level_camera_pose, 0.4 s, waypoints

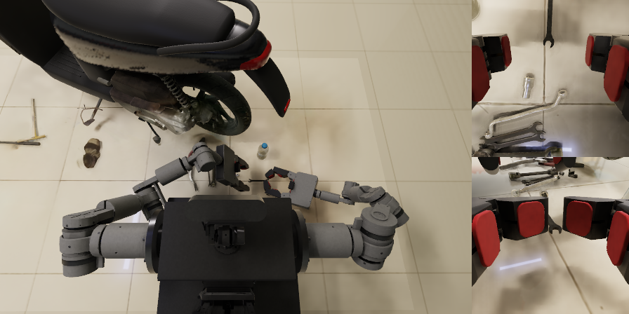R 173 1361 380, -86 37 35, 36 -4 93, 2. L 67 1330 383, 45 89 -2, -3 -1 -100, 106. Camera 1425, 1 93 36, 100 -1 0
R543840345414537535536496593002 L517833346545589498497499400106

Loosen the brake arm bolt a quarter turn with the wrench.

R543840345414537535536496593000 L526847345546589498494501400106
